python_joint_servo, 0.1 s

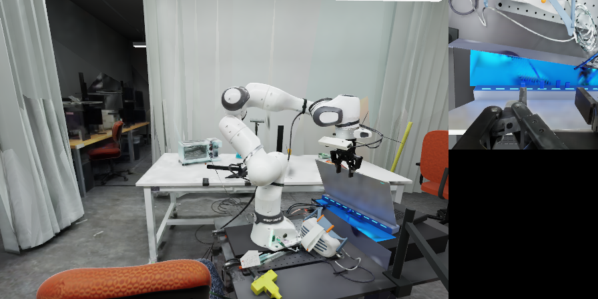R joints -46 50 -145 -153 33 112 -44, -23 -359 341, 3 -12 -99, 98 20 1, 57. Camera -811 379 665, 95 -22 -22, -22 -98 0
arm.servo_j([-0.809, 0.871, -2.524, -2.666, 0.582, 1.948, -0.765])
arm.gripper.move(0.057)

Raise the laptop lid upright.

arm.servo_j([-0.827, 0.804, -2.467, -2.701, 0.644, 2.092, -0.794])
